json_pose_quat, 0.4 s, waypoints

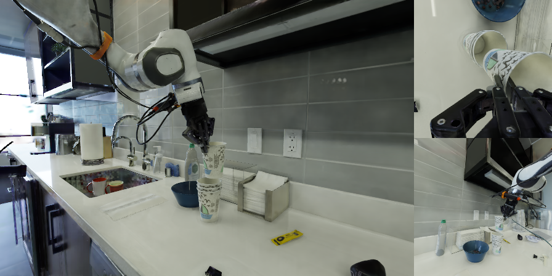R 582 4 260, 37 1 -93, 93 0 37, 7. Camera 104 -437 348, 74 67 -8, 67 -74 0
{"arm": {"position": [0.582, 0.004, 0.260], "rotation": [0.128, 0.695, 0.695, 0.136], "gripper": 0.007}}

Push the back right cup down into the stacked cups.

{"arm": {"position": [0.585, 0.021, 0.259], "rotation": [0.121, 0.695, 0.698, 0.120]}}
